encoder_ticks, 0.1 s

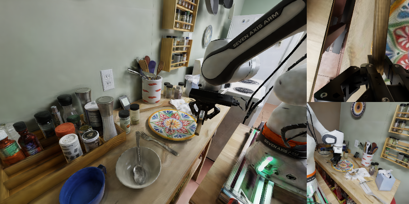R joints -24 -40 54 -175 50 137 52, 262 67 73, -2 1 -100, 95 31 -1, 20. Camera 88 566 408, 63 -63 -46, -69 -72 4
1772,1591,2657,58,2622,3602,2634,20

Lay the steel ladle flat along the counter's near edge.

1617,1494,2729,52,2690,3536,2504,0
